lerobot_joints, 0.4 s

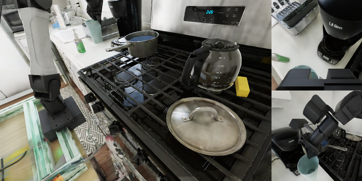R joints 35 115 114 -46 -9 2, 399 316 210, 46 51 -73, 64 -76 -13, 7. Camera 54 -497 352, 43 66 -62, 78 -62 -12
{"j1.pos": 35.3, "j2.pos": 114.8, "j3.pos": 113.5, "j4.pos": -45.9, "j5.pos": -8.8, "j6.pos": 1.5, "grip.pos": 9}

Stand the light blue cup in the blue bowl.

{"j1.pos": 24.7, "j2.pos": 109.9, "j3.pos": 120.1, "j4.pos": -53.2, "j5.pos": -2.5, "j6.pos": 7.8, "grip.pos": 0}
